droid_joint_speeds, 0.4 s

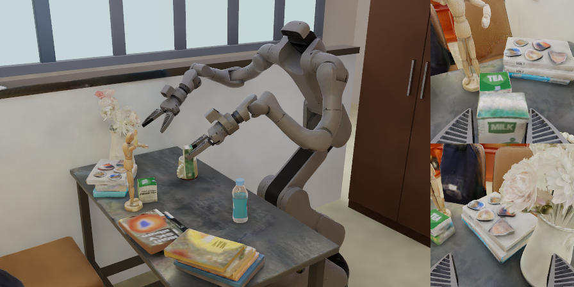R joints -72 -57 30 -125 67 -54 -2, 565 -357 208, 79 21 -57, 25 -97 0, 119. L joints 35 18 26 -130 -69 73 53, 565 -24 185, 74 -33 -59, -42 -91 -1, 68. Camera 1450 1490 868, -52 -78 -34, -83 56 0

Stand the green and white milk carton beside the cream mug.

[0.00, 0.00, 0.00, 0.00, 0.00, 0.00, 0.00, 0.00, 0.25, 0.06, 0.18, -0.20, 0.15, -0.15, 0.08, 0.49]
